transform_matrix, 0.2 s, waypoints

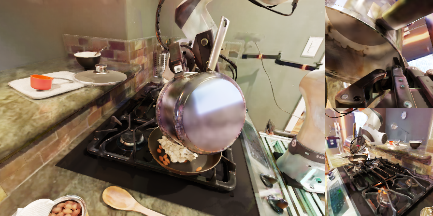R 468 249 282, -17 98 -5, 37 11 92, 7. Camera 410 584 387, 24 -85 -48, -95 -30 6
matrix: -0.913 0.370 -0.169 0.468 -0.136 0.113 0.984 0.249 0.384 0.922 -0.052 0.282; gripper: 0.007

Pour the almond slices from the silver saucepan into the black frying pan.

matrix: -0.965 0.206 -0.161 0.458 -0.102 0.270 0.957 0.208 0.241 0.940 -0.240 0.306; gripper: 0.000
